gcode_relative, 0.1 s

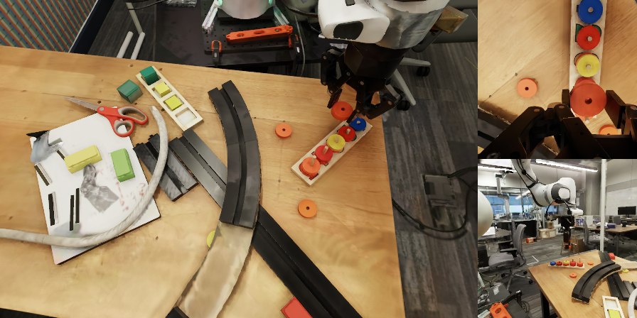R 512 141 138, -1 2 -100, 78 62 1, 36. Camera 805 -63 535, -45 3 -89, 5 100 0

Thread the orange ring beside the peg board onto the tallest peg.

G91 G1 X6.8 Y-6.7 Z0.9 A0.0 B0.0 C0.0 S0.3
